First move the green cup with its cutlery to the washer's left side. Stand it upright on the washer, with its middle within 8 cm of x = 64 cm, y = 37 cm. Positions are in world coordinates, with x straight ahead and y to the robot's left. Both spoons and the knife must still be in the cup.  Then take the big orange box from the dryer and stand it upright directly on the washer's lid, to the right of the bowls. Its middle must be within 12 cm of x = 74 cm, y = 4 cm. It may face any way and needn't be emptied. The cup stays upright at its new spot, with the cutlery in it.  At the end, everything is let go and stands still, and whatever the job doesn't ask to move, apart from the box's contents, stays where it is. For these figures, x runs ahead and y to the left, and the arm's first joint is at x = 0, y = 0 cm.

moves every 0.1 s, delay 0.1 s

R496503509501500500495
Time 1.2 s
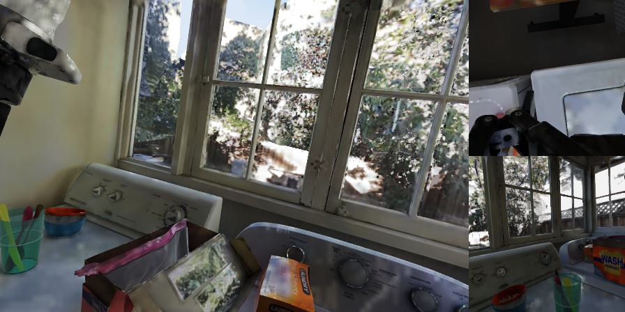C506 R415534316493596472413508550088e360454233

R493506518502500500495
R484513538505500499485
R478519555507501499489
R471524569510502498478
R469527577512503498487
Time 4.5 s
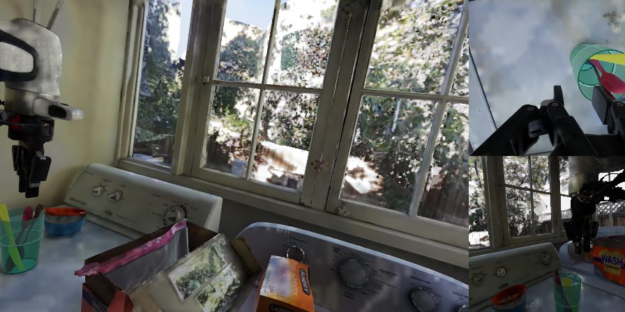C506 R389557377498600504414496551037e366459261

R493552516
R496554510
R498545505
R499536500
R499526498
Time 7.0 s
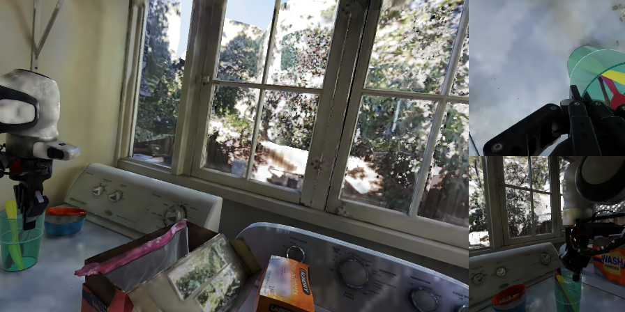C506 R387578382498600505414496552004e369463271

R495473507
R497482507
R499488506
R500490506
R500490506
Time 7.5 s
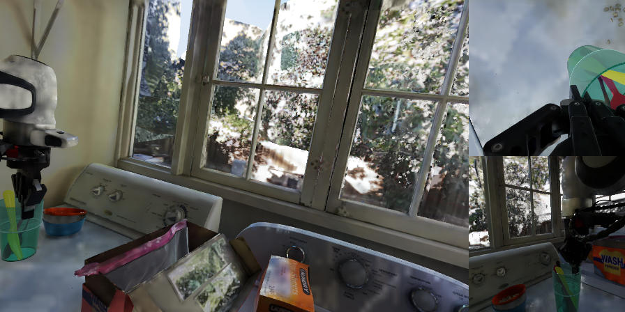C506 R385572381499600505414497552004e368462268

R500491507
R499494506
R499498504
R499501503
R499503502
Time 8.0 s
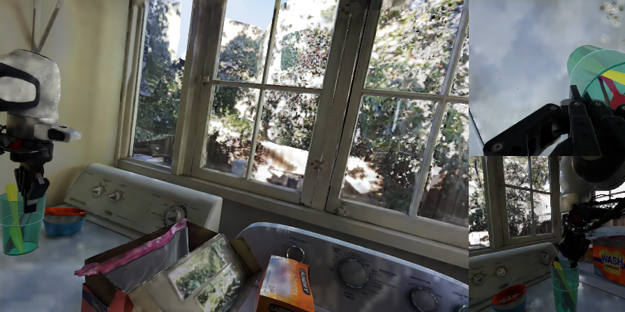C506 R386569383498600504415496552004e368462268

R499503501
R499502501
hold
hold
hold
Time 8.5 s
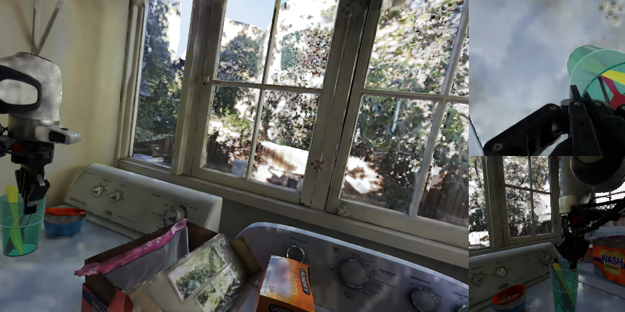C506 R385570383498600504415496552004e368463269

hold
R494500504
R487500509500500499497
R471500520499500499497
R459501529498500498497
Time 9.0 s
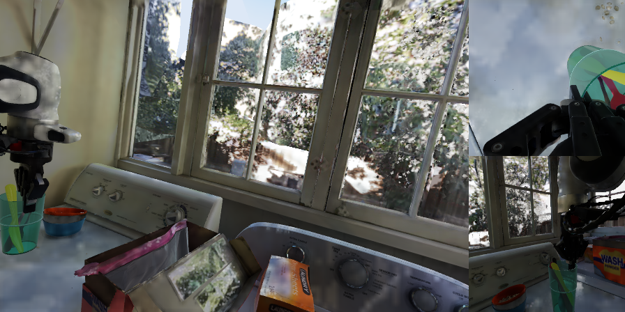C506 R382569385497600504414495551004e368464271

R448502538498500497497
R442503544497500495497
R445509545497501495497
R449515544498501495497
R464524537498501496497
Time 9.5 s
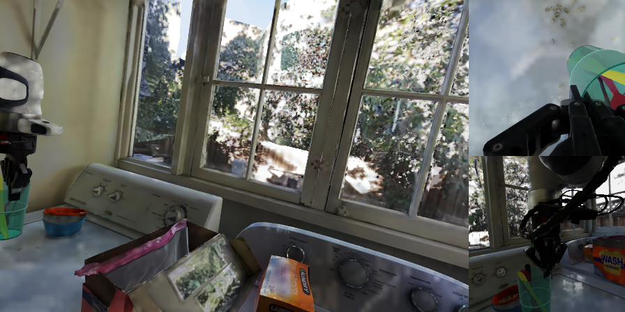C506 R359570398499600502414498551004e365469281

R476530529499501496497
R489529519499501497497
R497525512500501497497
R501519508500501497497
R502515507501501496497
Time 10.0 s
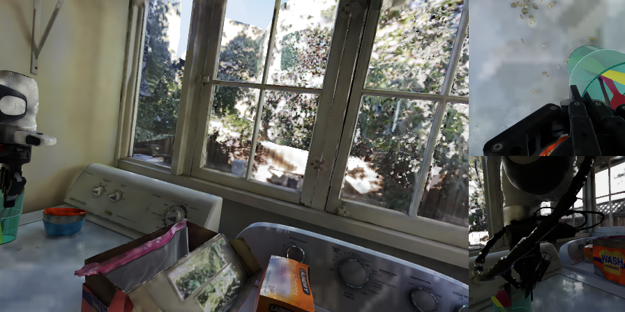C506 R353580404499600499414499551004e363476290

R502509506502501496497
R501506506502501496497
R501505505502500497497
R501505505502500497497
R501505505502500497497
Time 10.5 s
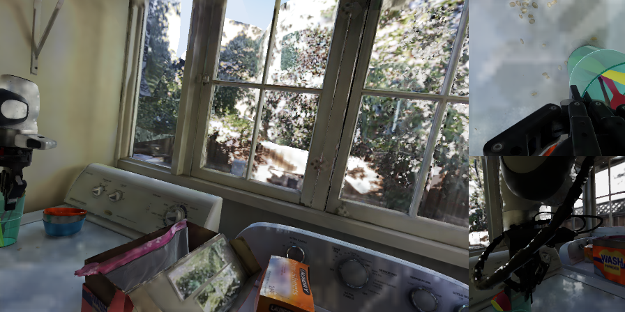C506 R353581405499600499414500552004e363477291

R501505505502500497497
R501505505502500497497
R501505503
R502505502
R502505501
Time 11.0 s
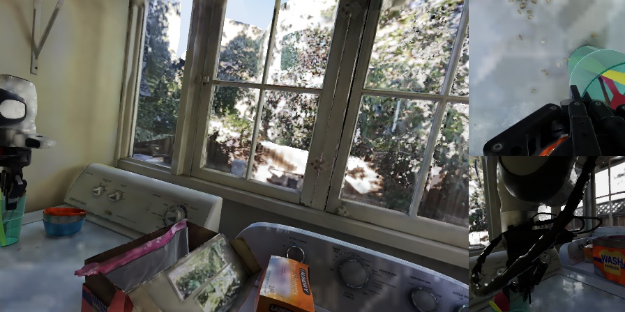C506 R353581406501600501414501551004e363477291

R502505500
R502505499
R501505499
R501505499
R502503499500500500514
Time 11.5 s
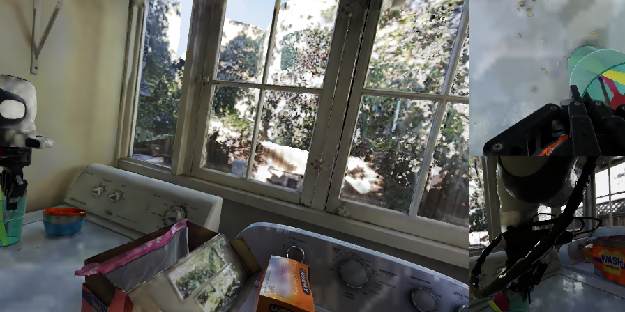C506 R353581406502600501414501551004e363478292

R502502499500500500514
R501500498500500500523
R500496498500500500514
R500485498500500500511
R500477498500500500505
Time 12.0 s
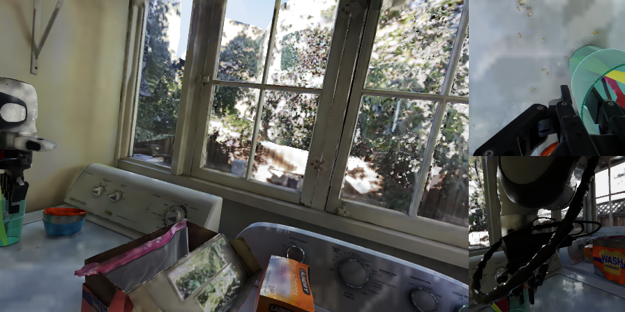C506 R353583406502600501414501552026e363478292

R499461497
R499449494
R505431486
R510418480
R530425468
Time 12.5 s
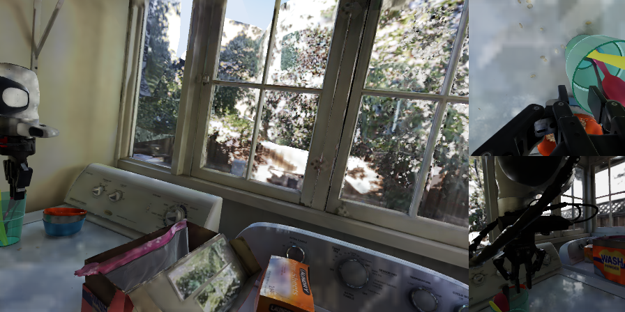C506 R355568408503600503415501552028e363475288

R547438458497499502500
R563458449497497503500
R570474443496496503500
R570482438496495503505
R566484436497495503505
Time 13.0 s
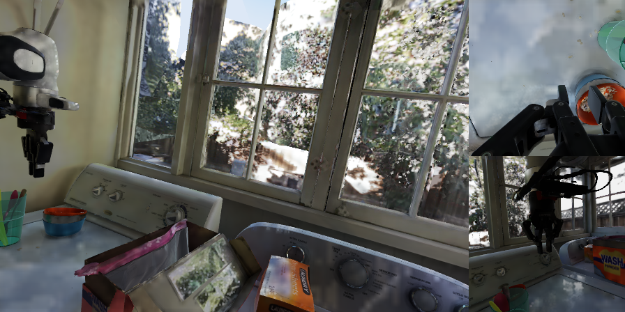C506 R379552398504600503415502553029e367467277

R563483436497495504506
R562482437498495504500
R561482439499495504500
R560482440499494504500
R559483441499494504500
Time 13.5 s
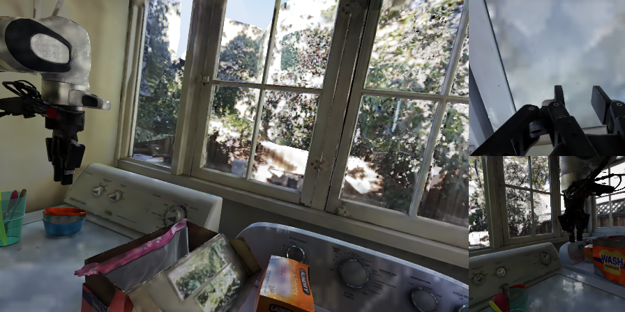C506 R409548381504600501415503552035e371462267

R558483442499494504500
R558483443499495504500
R557483444499495505500
R553483448499495505500
R550483451499495505500
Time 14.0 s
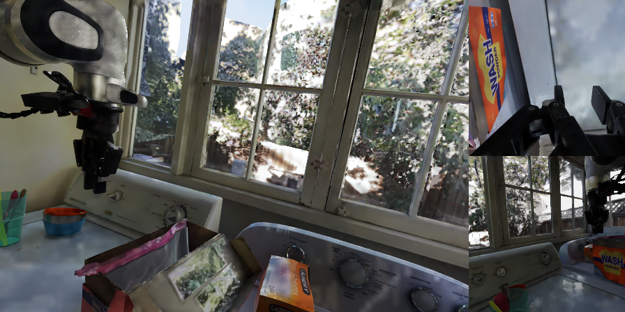C506 R434544365504600500414503550035e374460261

R540484459499495505500
R532484467500495505500
R519486477500496504500
R510487484500496504500
R500490490500496504500
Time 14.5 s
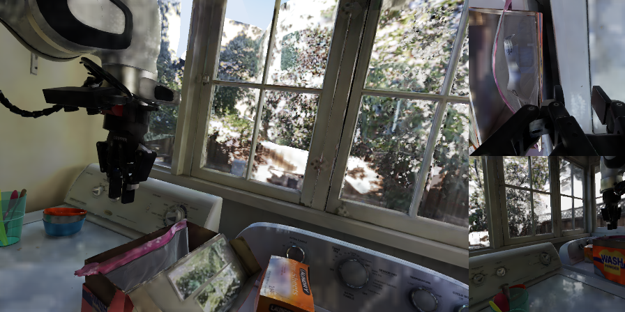C506 R453541352504600500413504550035e377460258

R495491494500496505500
R492492495500496505500
R492493496500496505500
R492493496500496504500
R492493496500496504500
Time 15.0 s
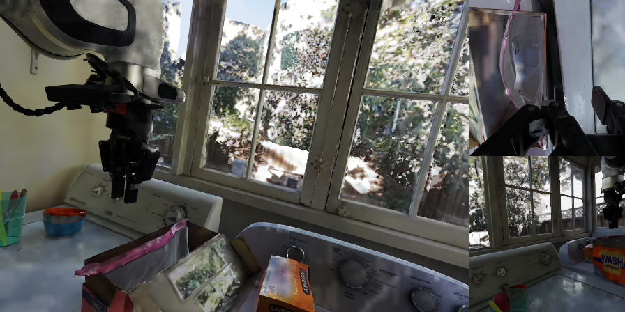C506 R454541351503600499413503549035e377460258

R494494496500497504500
R495495497501498503500
R497497498
R497498499
R497499499
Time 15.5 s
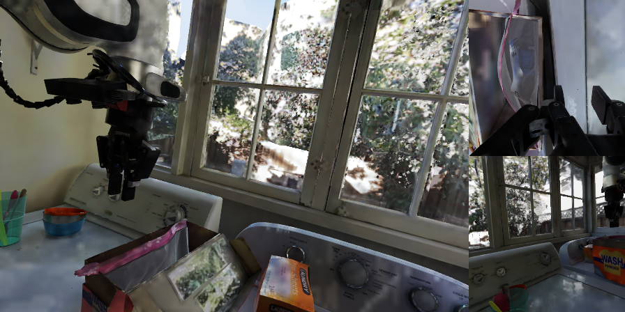C506 R453539350500600500411500546035e377460257

R497499499
R498500499
hold
R500501498
R500502498
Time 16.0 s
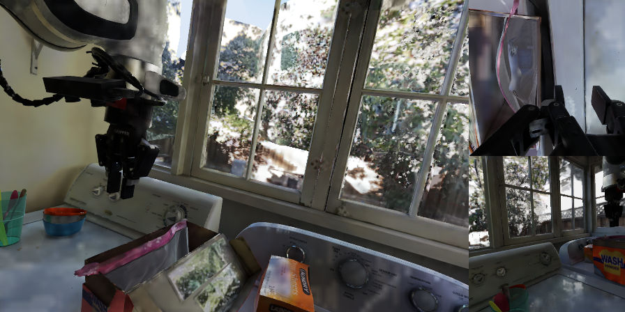C506 R453539350499600500411499546035e377460257

R499502499
R499502499
hold
hold
hold
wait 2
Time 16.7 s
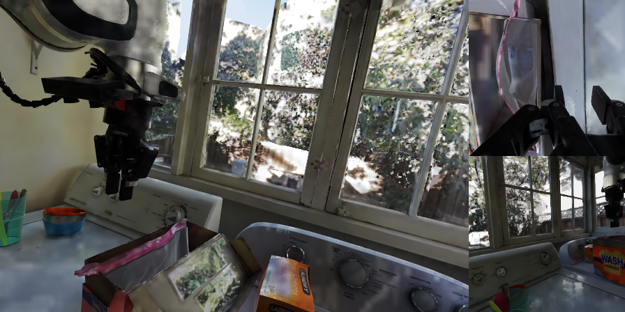C506 R452539350499600500411499546035e377460257

hold
R508504503
R516507504500501499500
R529517507
R542526511499501498500
R541540512
R536550513499499497500
R526552511
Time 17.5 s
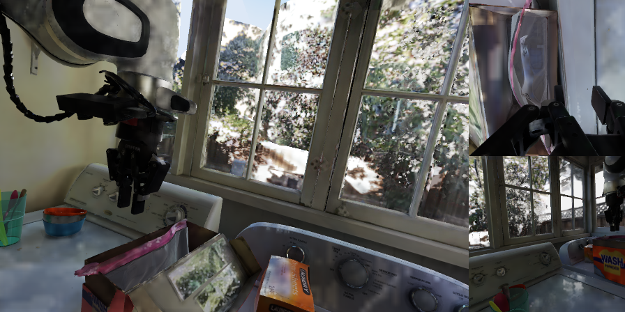C506 R460548350500600500413500549035e381462261

R518549509
R512540505
R510532502
R509524501
R509520501
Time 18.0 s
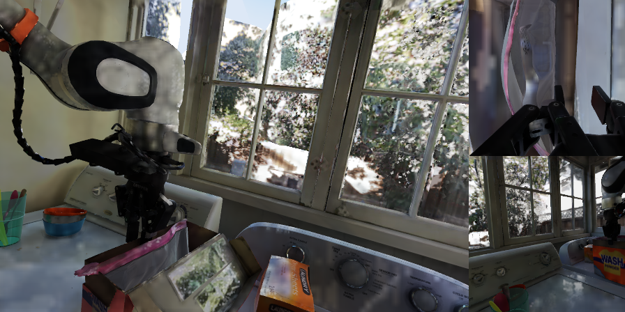C506 R463563352501600499413501549035e385465266

R509513501500498499465
R509509502500498499465
R509506502500498499468
R508504503500498499477
R508504503500498499487
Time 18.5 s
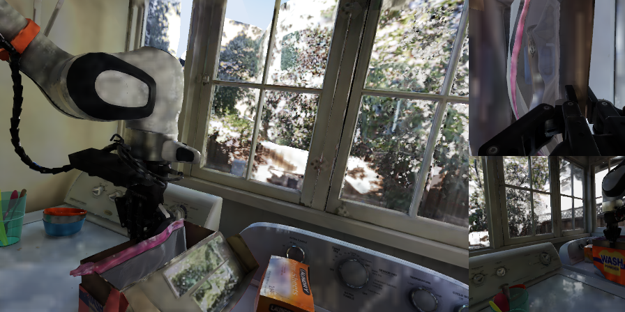C506 R463565351501600499413501549004e385465266

R507504504
R507504504
R506504504
R506504504
R505505504
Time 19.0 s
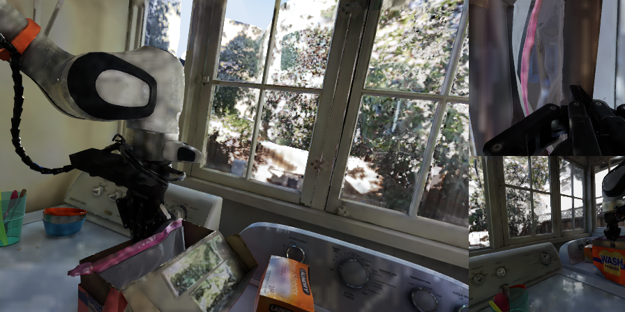C506 R464565351501600499412501548004e385465266

R504505504
R504505504
R503497504
R503489504
R501475505
R498461506
R495457506
R491456505
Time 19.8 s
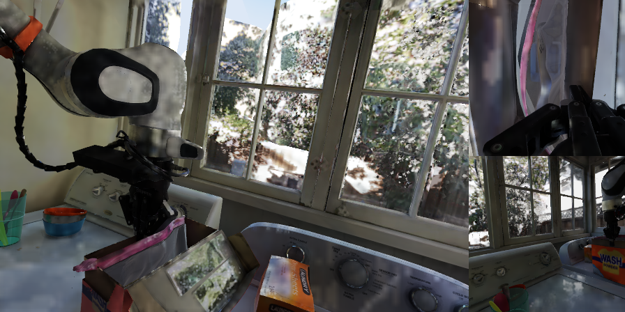C506 R465561353502600500412502547004e385465266

R491464501
R492472498
R494478496
R494481495
R495483496
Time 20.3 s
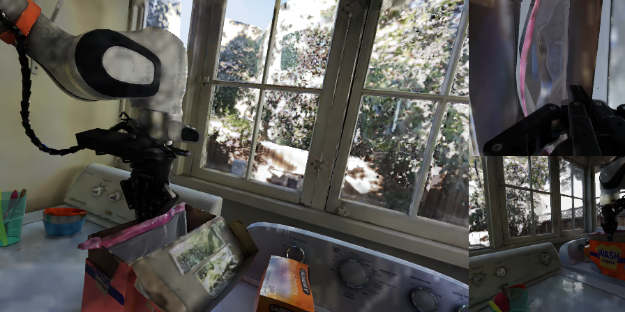C506 R464556354501600499411501546004e384465266

R497488497
R498494498
hold
R501503500
R501503500
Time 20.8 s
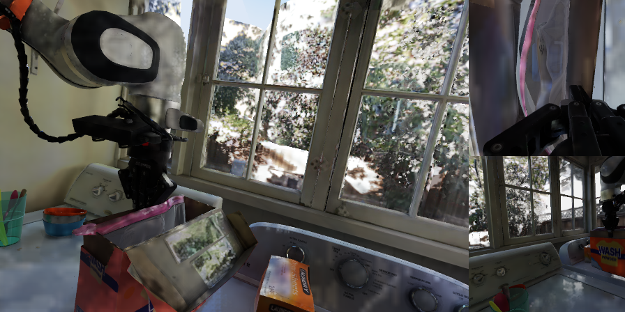C506 R462552353501600499412501547004e383464265

R501503500
R502503500
R494503504
R487503508
R470502517
R457502525
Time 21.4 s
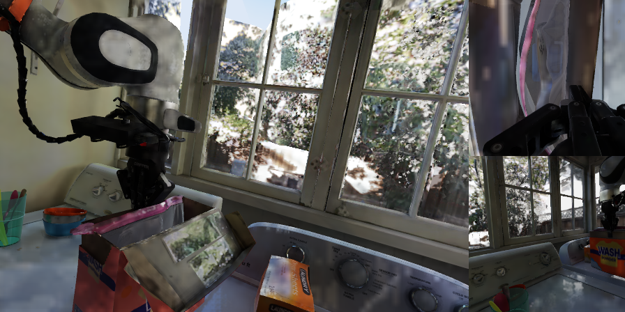C506 R460552355501600499412502548004e382464265

R445501535
R437499541
R436498545
R438498547
R443498550
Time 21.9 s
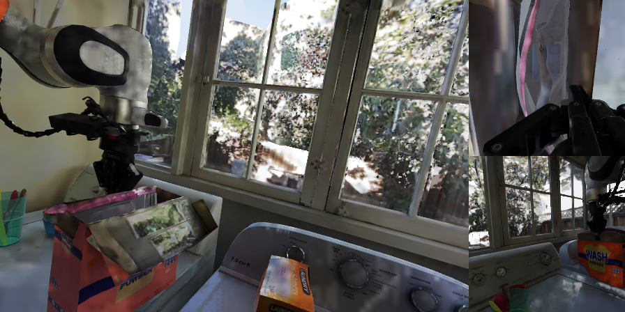C506 R436553371501600498412502547004e378464269

R448498554501500501496
R450500558
R451502560
R456508557
R460513554
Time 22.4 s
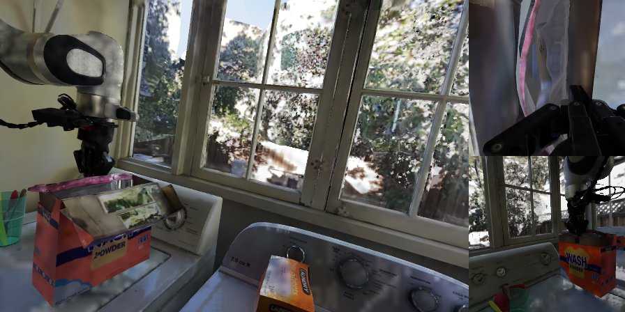C506 R415553390501600500412501547004e375468277

R471519542
R481524533
R491523521
R498520514
R501516510
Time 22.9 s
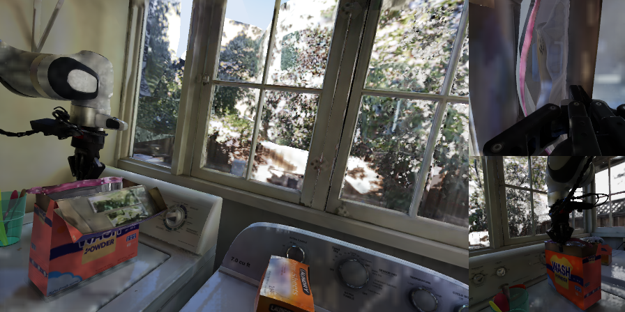C506 R406560399501600498412501547004e375474285

R502513509
R502509509503500501496
R502509509503500501496
R502509509503500501496
R502509509503500501496
R502509509
R501508507
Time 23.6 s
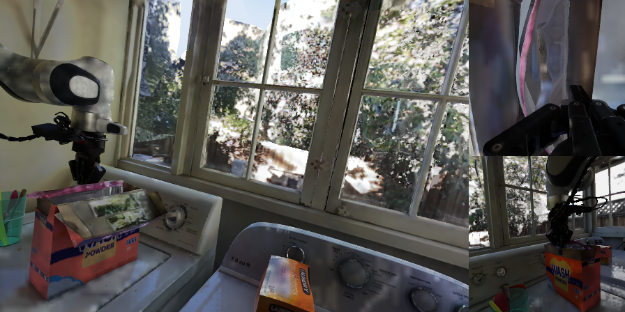C506 R406563400501600498412501547004e375475287

R500508506
R500508504
R499508503
R499508503
R499505502500499500514
